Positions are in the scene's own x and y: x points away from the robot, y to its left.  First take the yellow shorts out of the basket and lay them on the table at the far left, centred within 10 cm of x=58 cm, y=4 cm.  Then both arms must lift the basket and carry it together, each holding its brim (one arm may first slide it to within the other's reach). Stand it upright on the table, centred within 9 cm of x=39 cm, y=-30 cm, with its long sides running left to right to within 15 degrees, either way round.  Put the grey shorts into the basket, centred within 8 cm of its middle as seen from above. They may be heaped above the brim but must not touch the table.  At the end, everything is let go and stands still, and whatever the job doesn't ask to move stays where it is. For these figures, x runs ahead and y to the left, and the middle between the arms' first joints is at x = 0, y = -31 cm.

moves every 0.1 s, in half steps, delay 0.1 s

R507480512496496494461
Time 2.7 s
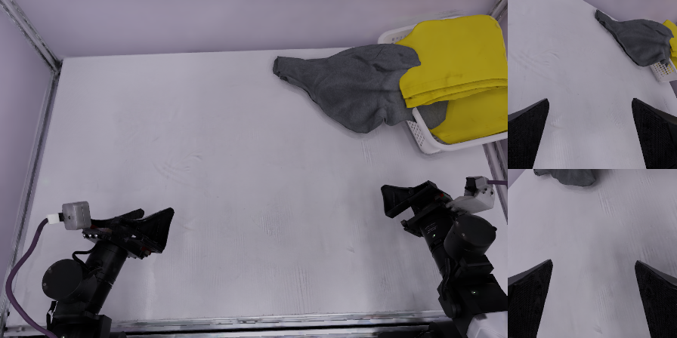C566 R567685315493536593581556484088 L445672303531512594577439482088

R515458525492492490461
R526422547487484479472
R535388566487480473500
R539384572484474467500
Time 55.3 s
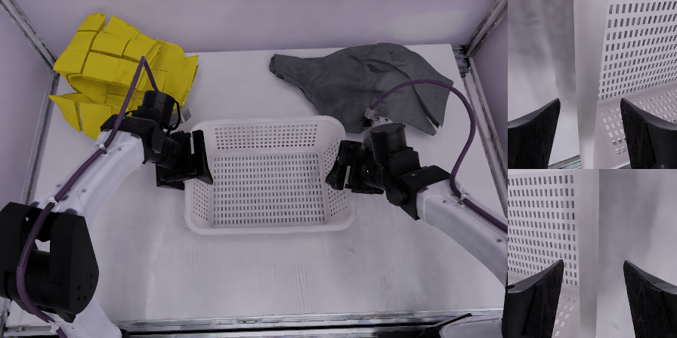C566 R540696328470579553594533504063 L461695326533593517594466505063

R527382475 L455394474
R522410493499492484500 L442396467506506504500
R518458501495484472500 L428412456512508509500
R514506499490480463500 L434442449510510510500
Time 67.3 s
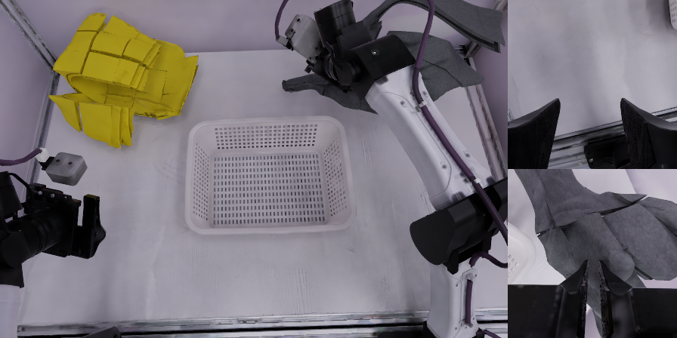C566 R539655370503574567553442562009 L418665292513583554597499478063

R428428456519488513490
R424458462513490513490
R447484483510496510490
R447492485510500510490
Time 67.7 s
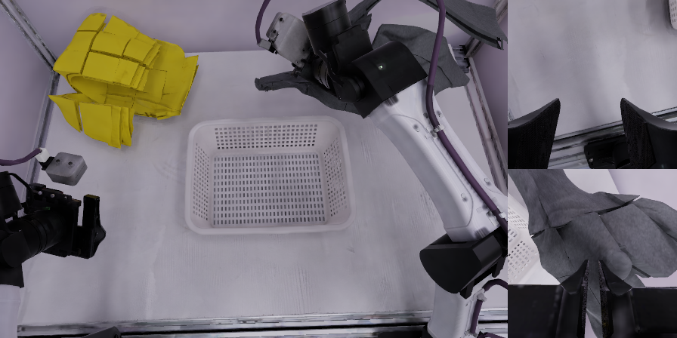C566 R528643360493569572548439563009 L418665292513583554597499478063

R441492483511502513490
R429484473513500515490
R439478483515502517490
R433474481515500519490
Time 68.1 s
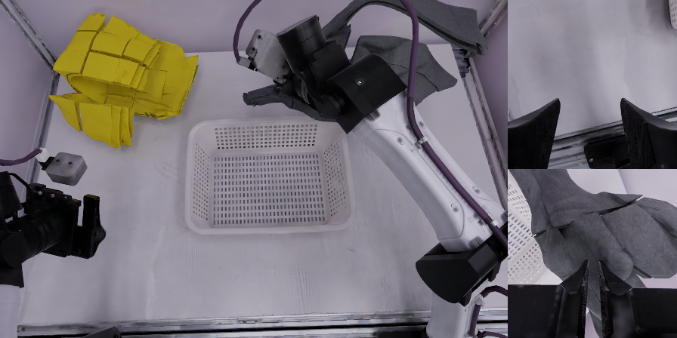C566 R520645353491571570545440566009 L418665292513583554597499478063

R433476483517502519490
R423480476515502519490
R437482487515504519490
R431478485515502521490
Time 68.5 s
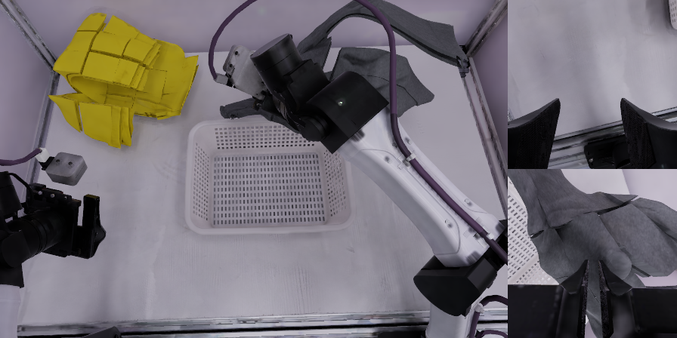C566 R510644346487570571543440567009 L418665292513583554597499478063

R431478487515504521490
R423476480515502521490
R434478491515504521490
R425476486515502521490
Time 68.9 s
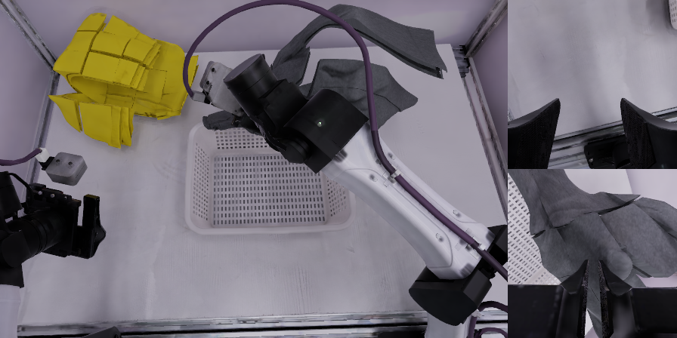C566 R502643339483568571542440568009 L418665292513583554597499478063

R423476486515504521490
R411476482515502523490
R424488492513504521491
R418512490507502516491
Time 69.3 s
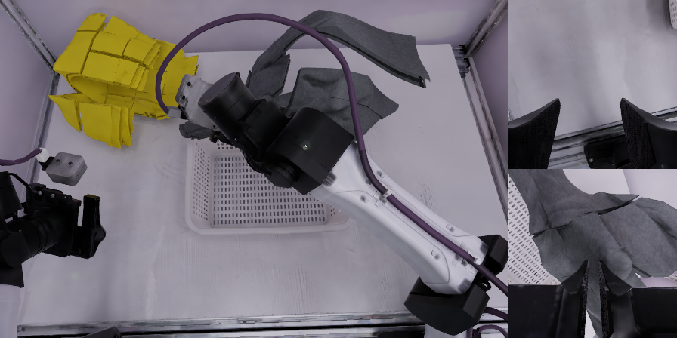C566 R493639332477565572542439568009 L418665292513583554597499478063

R418526490505502514491
R414530490505502514491
R432552497500504504491
R450570504494506498491
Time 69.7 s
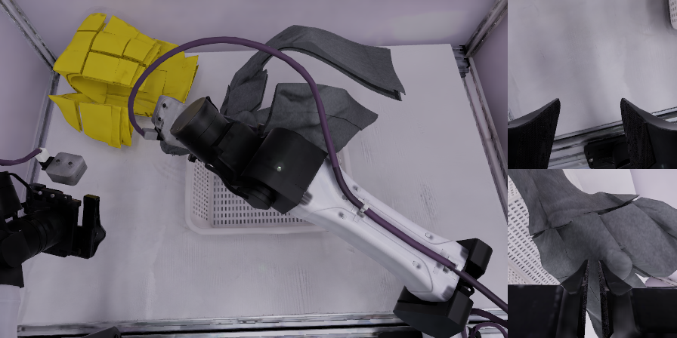C566 R484643326474566571539440570009 L418665292513583554597499478063

R469570517492510496491
R483584521490510492491
R491588524488510489491
R491578524490508494491
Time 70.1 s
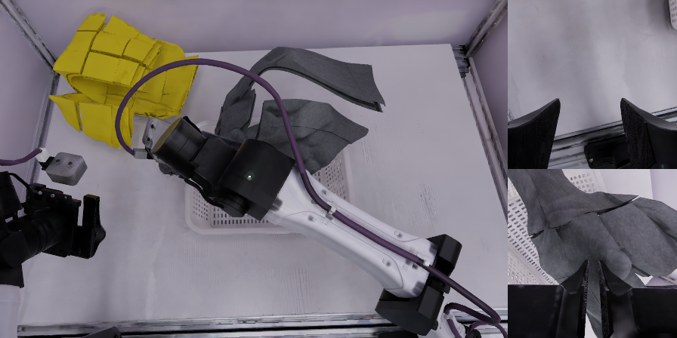C566 R481652323479572566534441574009 L418665292513583554597499478063

R499596524488508489491
R507612524485508487491
R507606522486508489491
R511606525490506498491
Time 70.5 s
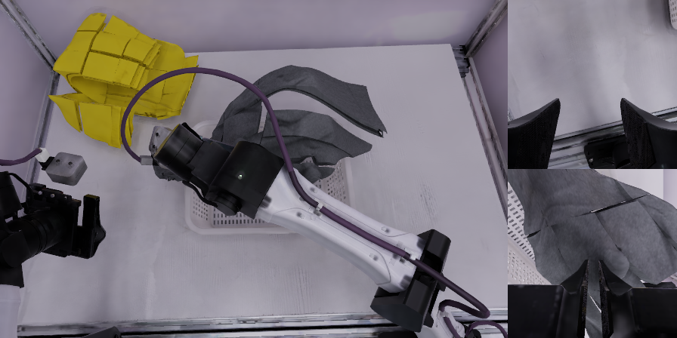C566 R484660323486576563530443576009 L418665292513583554597499478063

R513604525496506504491
R519602523500504508491
R519574525503504516491
R513550527509502520491
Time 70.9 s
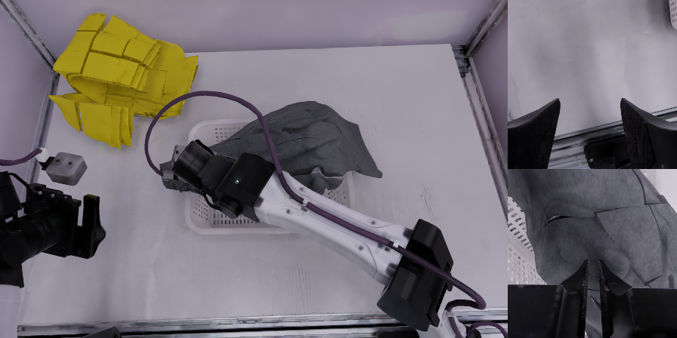C566 R491678323495581558526445579009 L418665292513583554597499478063

R505540530509502522491
R499538530509502520491
R491526530509502518491
R489520529509502520491
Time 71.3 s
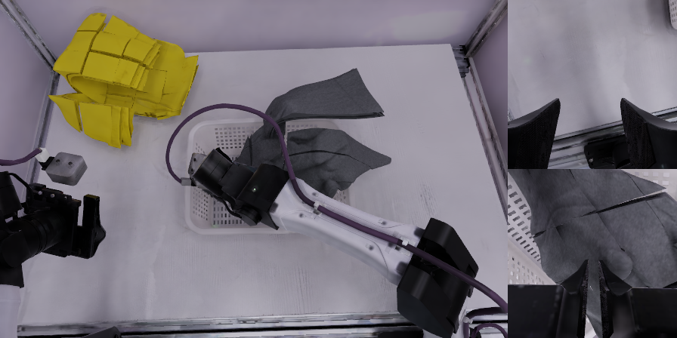C566 R497685323494581558527446579009 L418665292513583554597499478063

R489516525509502518491
R491516524507502518491
R491516524507502516491
R491518524505502516491
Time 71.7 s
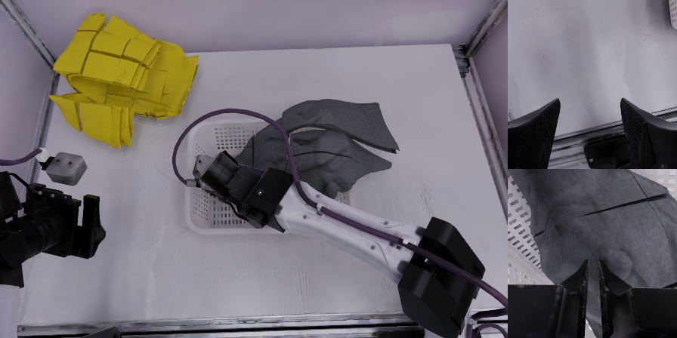C566 R498688324493580559528445579009 L418665292513583554597499478063

R493518522505502514491
R493518522505502514491
R493516520505500514491
R491512520505500514491
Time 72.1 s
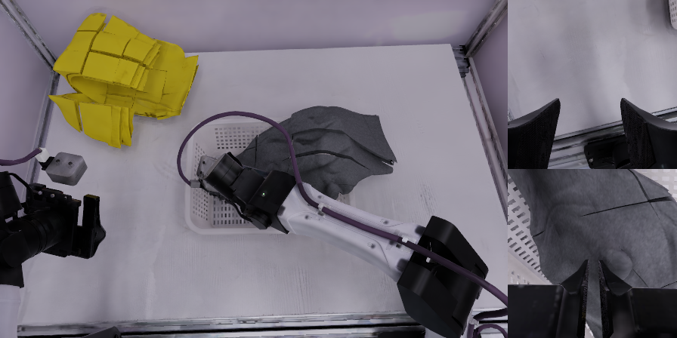C566 R499691324492580559528445578009 L418665292513583554597499478063

R487506519505500514491
R485504519503502514491
R485504517503502514491
R487504517503502514491
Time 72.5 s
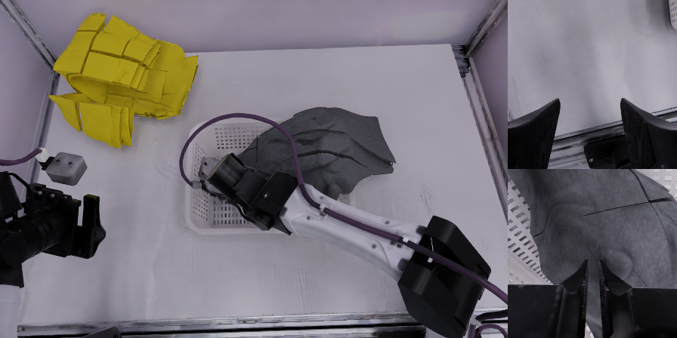C566 R499691324492580559528445578009 L418665292513583554597499478063

R487504515503502512491
R487500513504502510491
R488496509504502508491
R490498506504502506491
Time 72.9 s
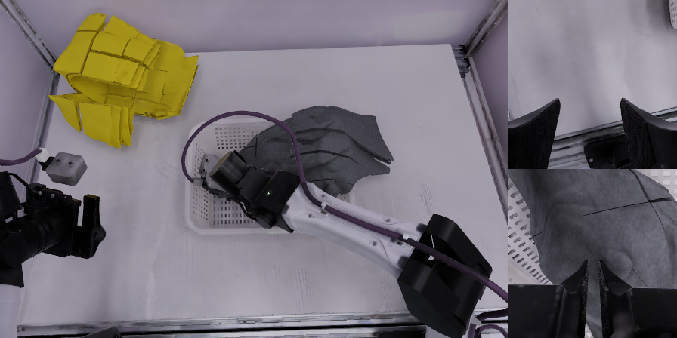C566 R499692326489579560531445578009 L418665292513583554597499478063

R496498504
hold
hold
R504504498
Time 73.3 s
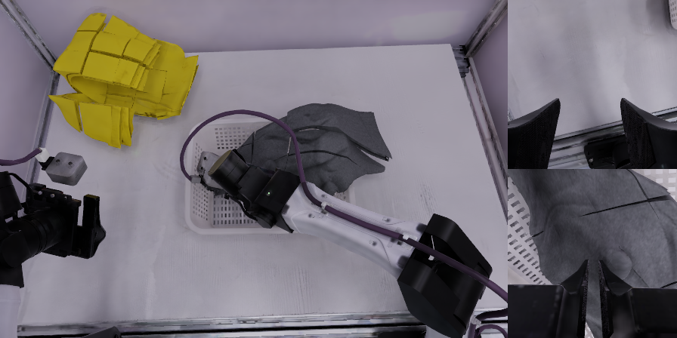C566 R497691327487578561532445577009 L418665292513583554597499478063

R504502498
R504502498
hold
hold
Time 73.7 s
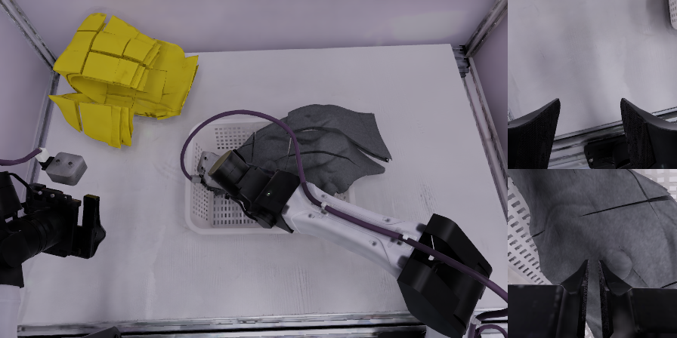C566 R497692327487578561533445577009 L418665292513583554597499478063

R502502498500500498536
R502502498500500498536
R502502498500500498531
R504502498
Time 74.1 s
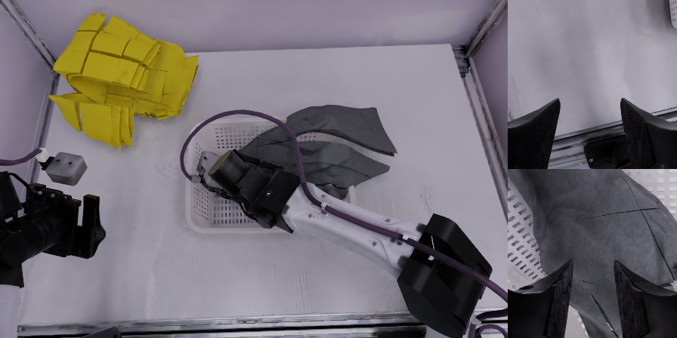C566 R497691327487578561533445577043 L418665292513583554597499478063

R504502498
R502502498
R502502498
R504478492
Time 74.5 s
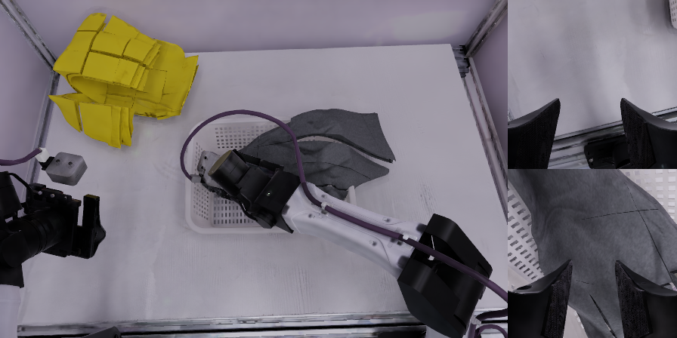C566 R497691327487578562533445577044 L418665292513583554597499478063

R505452486
R507410478
R503374472
R518360465
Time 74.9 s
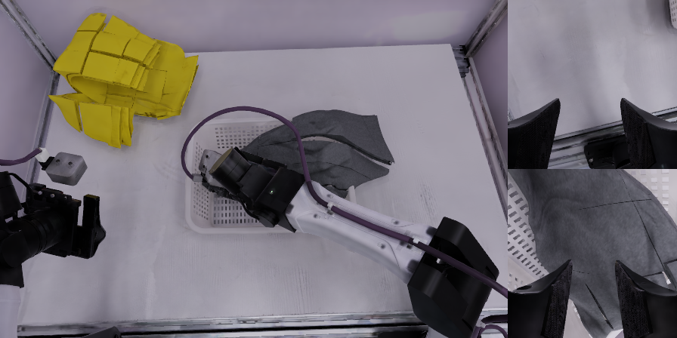C566 R499685326488578561533445577044 L418665292513583554597499478063

R534368450
R561410441494510506500
R575442442489520512500
R562474455489520514500
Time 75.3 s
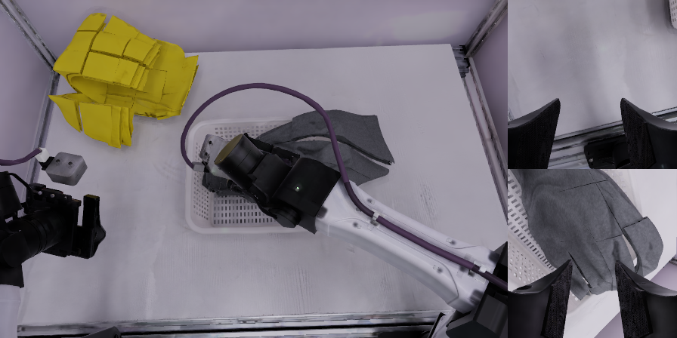C566 R503664321485576564537445575044 L418665292513583554597499478063

R566502453487522513500
R570518457487522515500
R574524458487524517500
R574514460489524523500
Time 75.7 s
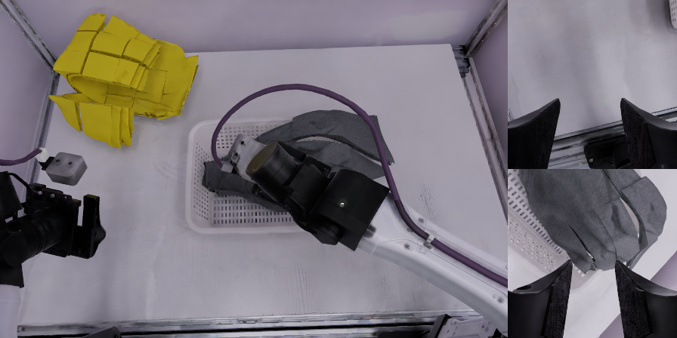C566 R515661313486576564548449571044 L418665292513583554597499478063

R568506459491524528500
R564510461491522528500
R562512461491522530500
R562514463491522530500
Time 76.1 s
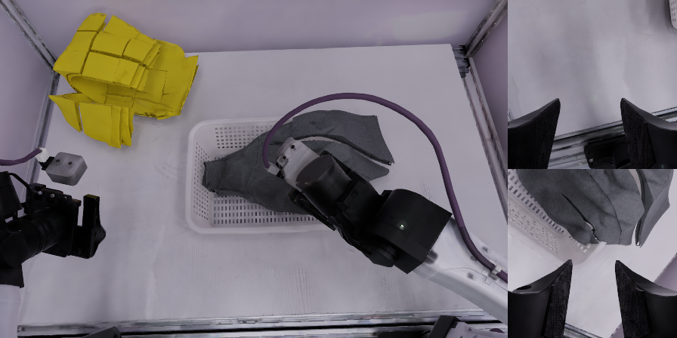C566 R529660307486575564563457565044 L418665292513583554597499478063

R558514465491522528500
R558512463491522528500
R558512463489520527500
R558518461487518523500
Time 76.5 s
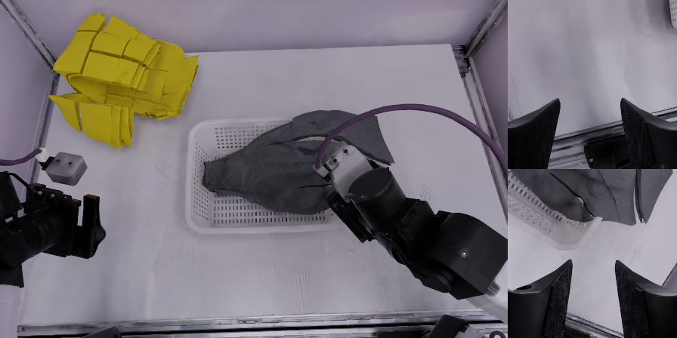C566 R541659301483573567576466556044 L418665292513583554597499478063

R538518470485512517500
R527522471485508513500
R519524475483506511500
R523526475484506509500
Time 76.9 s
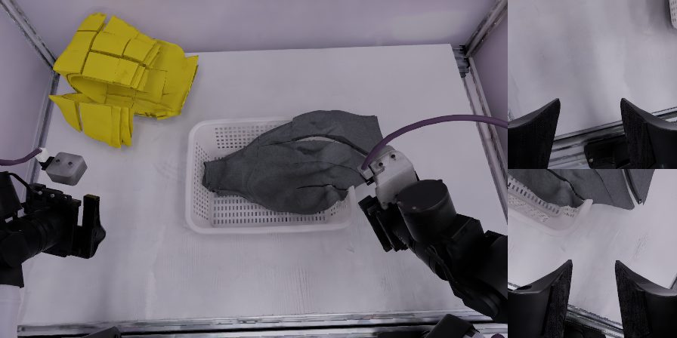C566 R549658297482571568584475548044 L418665292513583554597499478063

R521522477486504509500
R515518481488502507500
R509520484488502505500
R505522486488500505500
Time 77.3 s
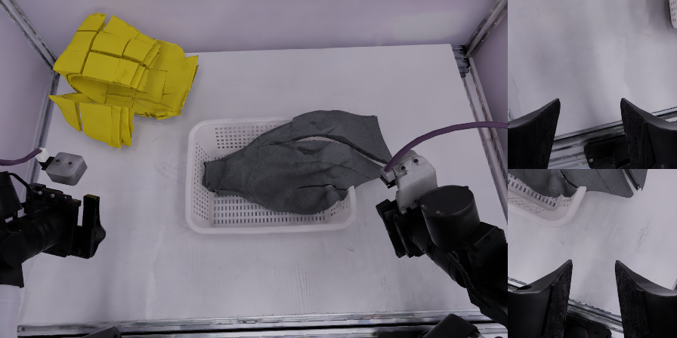C566 R554658295482571568587480544044 L418665292513583554597499478063

R505520486488500505500
R507520486488500505500
R503518488488500503500
R496520492488498503500
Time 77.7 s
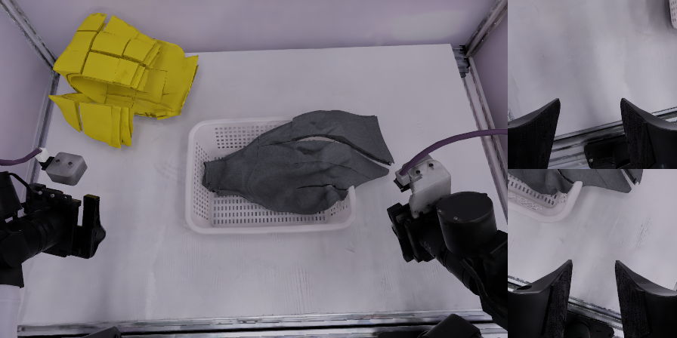C566 R557658293481570569589482542044 L418665292513583554597499478063

R492520494488496501500
R492520496488496501500
R490518498488496499500
R490516498488496499500
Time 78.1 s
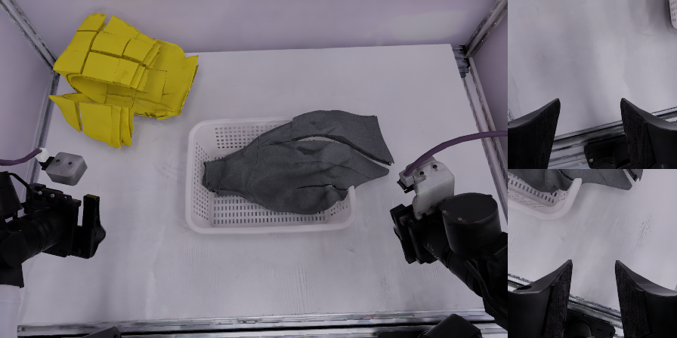C566 R557659292481570569589484542044 L418665292513583554597499478063

R492514498490496500500
R494510500492498500500
R496502500
hold
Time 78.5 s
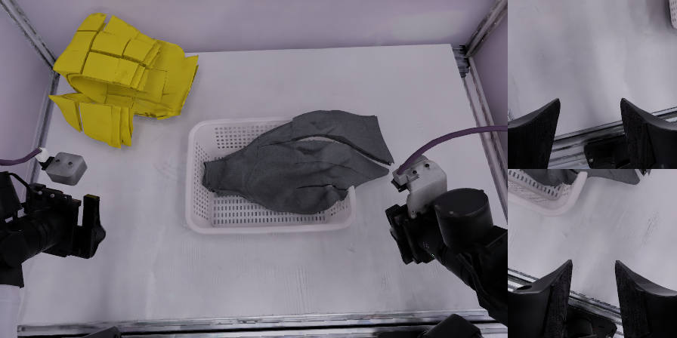C566 R556661292480574565589486544044 L418665292513583554597499478063

R500496502
R500494502
R500494502
R500494502
R500494502
R500494502
R500494502
R500494502
R500496502
hold
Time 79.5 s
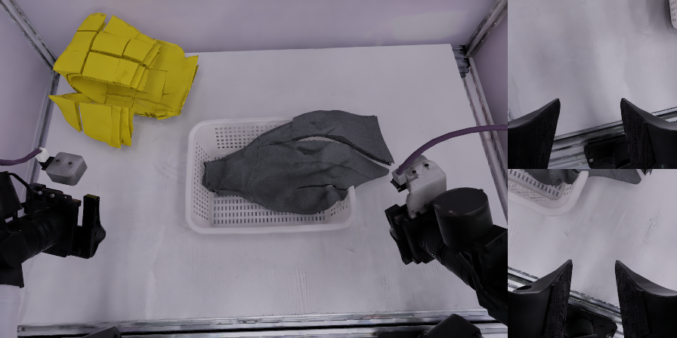C566 R556661292480574564589486544044 L418665292513583554597499478063

hold
hold
hold
hold
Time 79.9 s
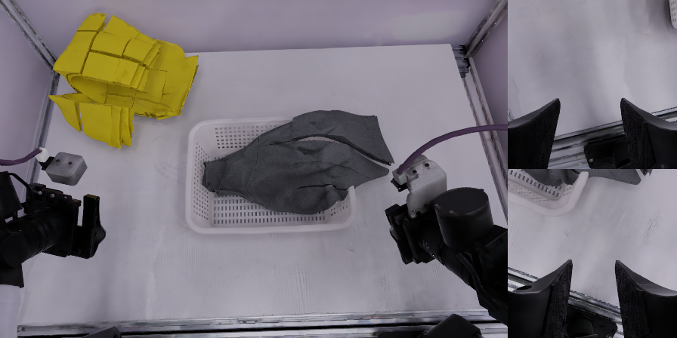C566 R556661292480574564589486544044 L418665292513583554597499478063

hold
hold
hold
hold
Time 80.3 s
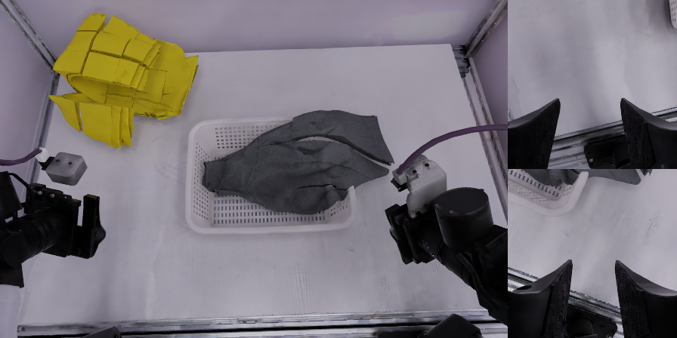C566 R556661292480574564589486544044 L418665292513583554597499478063

done
